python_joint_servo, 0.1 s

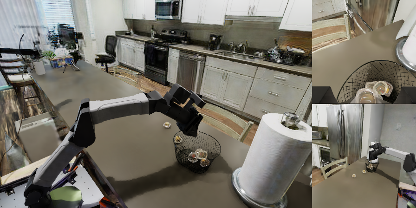R joints -22 134 136 -38 3 4, 573 -234 137, 74 -35 -58, -45 -89 -2, 34. Camera 74 -534 578, 59 65 -48, 75 -66 3
arm.servo_j([-0.376, 2.336, 2.373, -0.656, 0.060, 0.067])
arm.gripper.move(0.034)

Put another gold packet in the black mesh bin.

arm.servo_j([-0.397, 2.423, 2.410, -0.597, 0.013, 0.005])
arm.gripper.move(0.031)
